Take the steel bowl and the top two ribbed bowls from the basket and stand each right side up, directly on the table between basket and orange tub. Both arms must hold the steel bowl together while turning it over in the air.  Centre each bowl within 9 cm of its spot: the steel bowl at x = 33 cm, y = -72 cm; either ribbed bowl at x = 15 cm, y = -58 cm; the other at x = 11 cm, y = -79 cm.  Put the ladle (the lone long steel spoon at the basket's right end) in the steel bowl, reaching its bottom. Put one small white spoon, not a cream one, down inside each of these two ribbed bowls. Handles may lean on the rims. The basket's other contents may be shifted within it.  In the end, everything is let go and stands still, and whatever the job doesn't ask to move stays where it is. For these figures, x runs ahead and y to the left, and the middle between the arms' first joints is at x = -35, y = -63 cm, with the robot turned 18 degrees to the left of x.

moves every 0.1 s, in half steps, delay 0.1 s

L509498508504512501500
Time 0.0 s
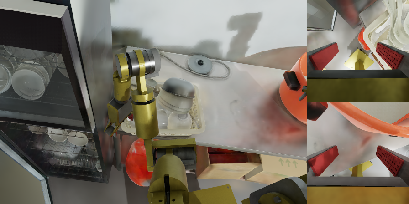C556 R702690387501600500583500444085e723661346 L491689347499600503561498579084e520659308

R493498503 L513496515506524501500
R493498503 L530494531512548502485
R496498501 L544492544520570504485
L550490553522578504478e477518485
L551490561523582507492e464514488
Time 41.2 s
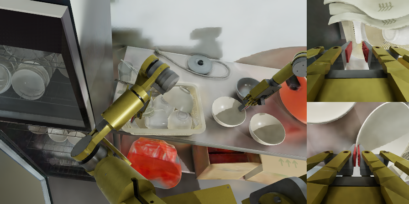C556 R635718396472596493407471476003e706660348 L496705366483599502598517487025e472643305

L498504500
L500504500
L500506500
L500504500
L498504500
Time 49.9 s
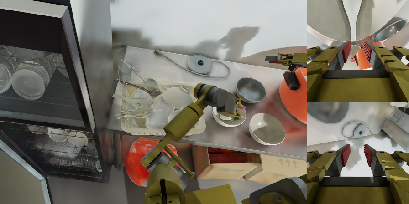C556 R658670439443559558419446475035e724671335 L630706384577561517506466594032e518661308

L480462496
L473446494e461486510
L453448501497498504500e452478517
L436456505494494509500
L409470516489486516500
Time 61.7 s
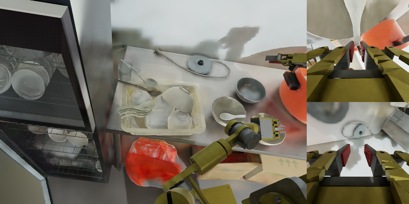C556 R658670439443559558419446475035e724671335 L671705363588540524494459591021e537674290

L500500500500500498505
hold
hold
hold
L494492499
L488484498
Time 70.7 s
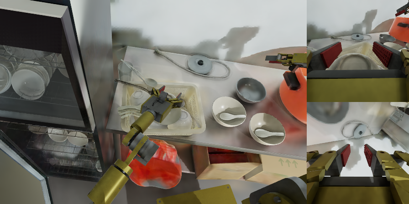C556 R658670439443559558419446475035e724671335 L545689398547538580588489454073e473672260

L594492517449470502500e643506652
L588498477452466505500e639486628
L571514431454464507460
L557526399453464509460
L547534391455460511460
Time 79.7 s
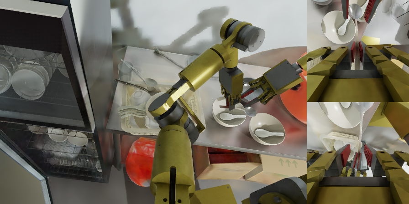C556 R612672375444581484527500404035e711649357 L599676370536592487529476407010e522621329

R482524486496502499494
R475534483494504499494
R475534483496502499494
R476532487
R481526492
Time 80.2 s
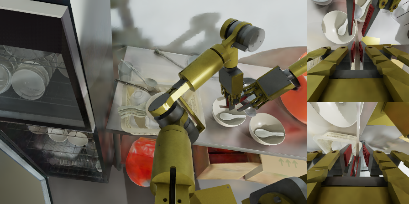C556 R606680372444581483525497403028e709652355 L599676370536592487529476407010e522621329

R485520493
R493510496500500500472
R498504498500500500472
R500502500500500500483
R500500500500500500493
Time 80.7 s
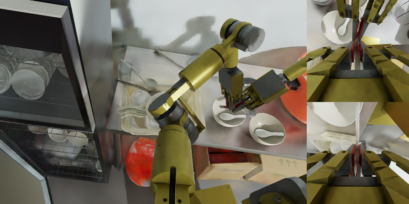C556 R604682371444581483525497403008e708654353 L599676370536592487529476407010e521621329

R500500500500500500493
R500500500500500500493
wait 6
L498494502500500500518
L496488501500500500518
L481466502502500500518
L469446504500500500507
R507502516502504500493 L451454500500498500516
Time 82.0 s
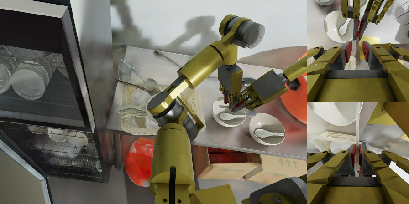C556 R604682371443581483525497403008e709654353 L595669371536593487529476407027e518619329

R514504529504508501493 L438470495500498500515
R528506563506516501493 L432480492500500500524
R542508594510522502493 L433482490500500500516
R551512608512526502493 L452486494500500500514
R553514613512528502493 L470492496500500500506
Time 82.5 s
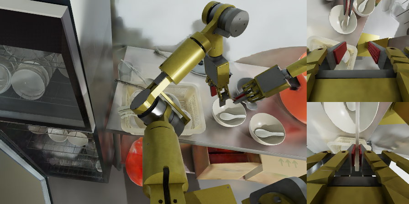C556 R612684389441581498510505401008e714656352 L579664370535593488530476408055e509618329

R555520611512528502493 L486496497
R555526609511528504493e520522480 L496500499
R556536607511528504493e518530473
R555542603511528506493
R556546597509526506493
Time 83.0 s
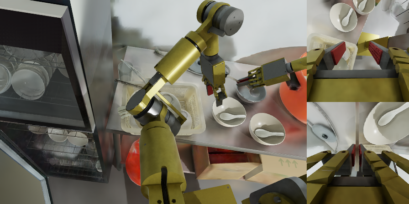C556 R624690416440577520486515402008e721660348 L578663369536593488530476407056e507618328

R556548595509524504493
R542556574507518504493
R528562551505514503493e495526473
R516568524502508500493e490528471
R503572505
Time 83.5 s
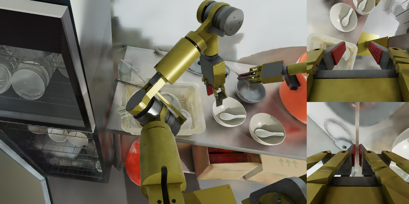C556 R636704436442573537468522408008e724666342 L578663369536593488530476407056e507618328

R500558498
R500544498
R500526500500500500522
R500514498500500500522
R500506498500500500520
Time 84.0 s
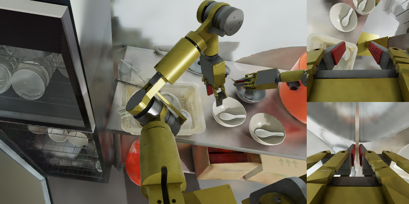C556 R636716436443573537468521408016e723669338 L578663369536593488530476407056e507618328

R500502500500500500506 Le506508499
Le506508499
hold
hold
hold
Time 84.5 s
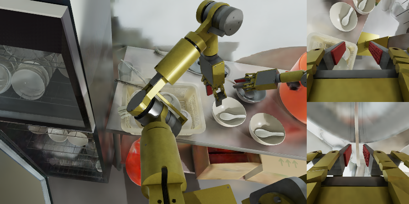C556 R636716436443573537468521408028e724669338 L577663369535593487530476408056e507619328

R502492498
R507486495
R514468491
R519454488
R524436484500500500509
R524422480500500500509
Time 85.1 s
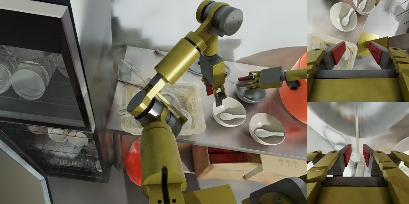C556 R639709433443573536468521408029e725669338 L577663369536593487530476408056e507619328

R525408479502500500525
R523402476502500500520
R516428483502500500518e498490512
R510454492502500500507e493494507
R503478495
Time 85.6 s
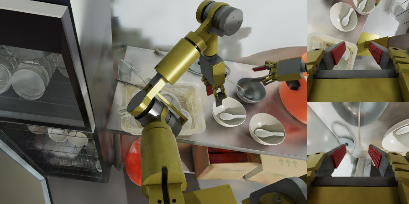C556 R644688428443573537468522408056e729666341 L577663369536593487530476408056e507619328

R502492500
hold
hold
hold
hold
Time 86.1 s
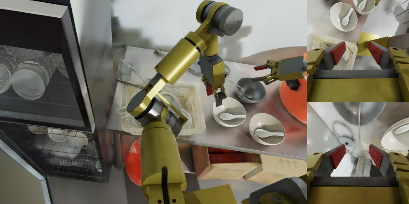C556 R645686428442573537468522408057e729665341 L577663369536593487530476408056e507619328

hold
hold
hold
hold
hold
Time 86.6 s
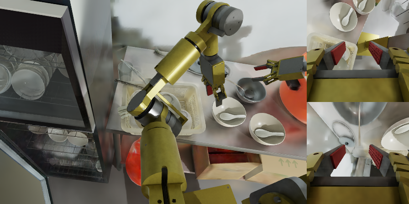C556 R645686428442573537468522408057e729665341 L577663369536593487530476408056e507619328

hold
hold
hold
hold
hold
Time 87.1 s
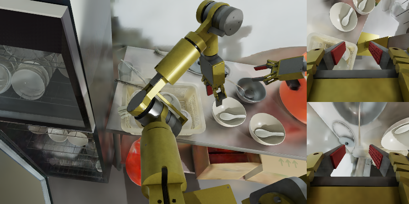C556 R645686428442573537468522408057e729665341 L577663369536593487530476408056e507619328

done
